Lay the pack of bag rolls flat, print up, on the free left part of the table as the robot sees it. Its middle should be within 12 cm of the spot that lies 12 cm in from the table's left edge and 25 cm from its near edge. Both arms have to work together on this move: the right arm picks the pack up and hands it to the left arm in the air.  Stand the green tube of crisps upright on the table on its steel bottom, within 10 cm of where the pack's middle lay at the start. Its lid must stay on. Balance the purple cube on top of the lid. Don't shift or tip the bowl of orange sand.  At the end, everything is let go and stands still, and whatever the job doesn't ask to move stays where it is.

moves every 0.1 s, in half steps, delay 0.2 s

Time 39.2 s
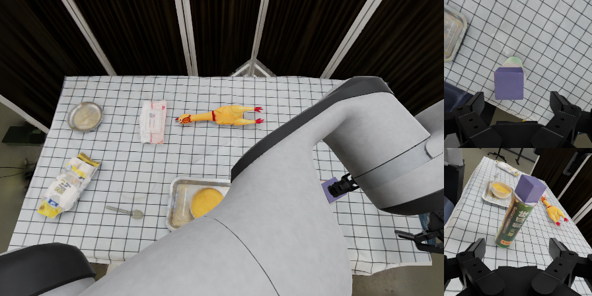C568 R611658271413541528512462592085e584551225 L572638286500600501589500546085e469554226

L493490491
L495496493
L496502496
L496506496
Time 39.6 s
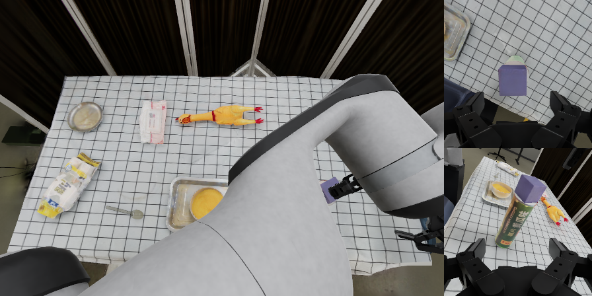C568 R611658271413541528512462592085e584551225 L571635284499600501589500545085e468554226

L498508496
L500504498
hold
hold
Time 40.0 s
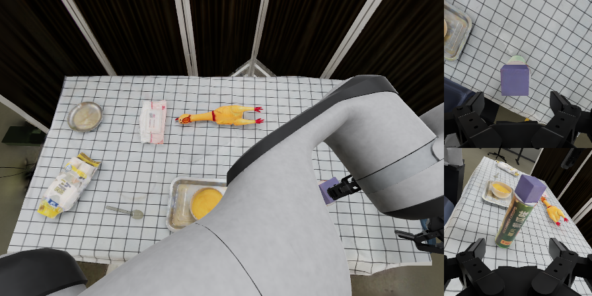C568 R611658271413541528512462592085e584551225 L570636284499600500589501545085e468554225

L504498500
hold
hold
hold
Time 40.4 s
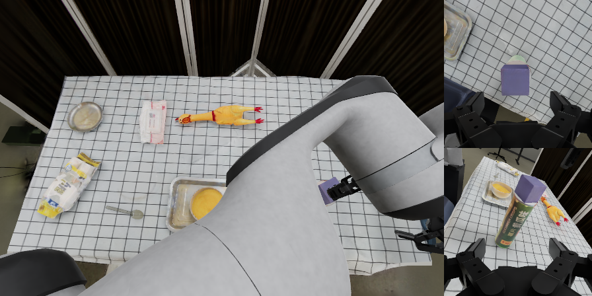C568 R611658271413541528512462592085e584551225 L570636284499600500589501545085e467553225

hold
hold
hold
hold
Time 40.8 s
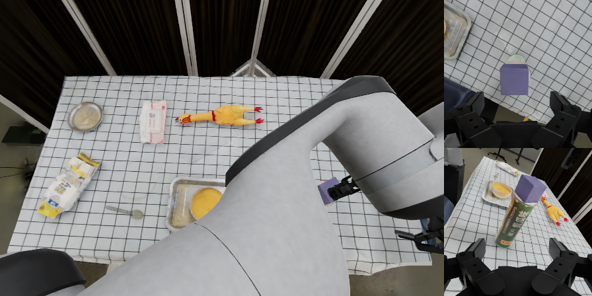C568 R611658271413541528512462592085e584551225 L571636284500600500589500546085e467553225

hold
hold
hold
hold
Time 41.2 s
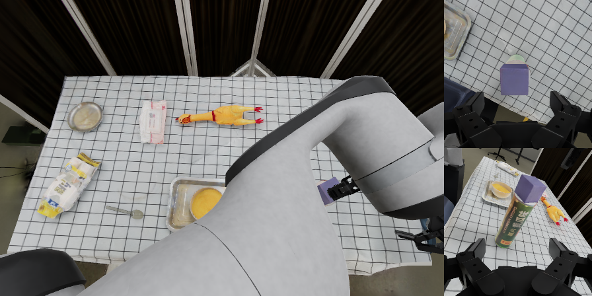C568 R611658271413541528512462592085e584551225 L571636284500600500589500546085e467553225

hold
hold
hold
hold
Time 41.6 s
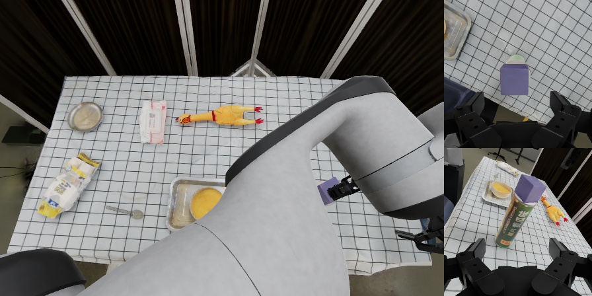C568 R611658271413541528512462592085e584551225 L571636284500600500589500546085e467553225

hold
hold
hold
hold
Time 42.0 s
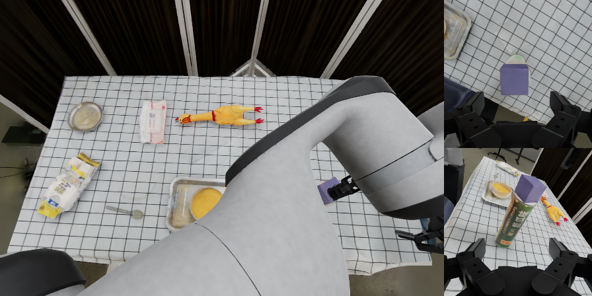C568 R611658271413541528512462592085e584551225 L571636284500600500589500546085e467553225

done
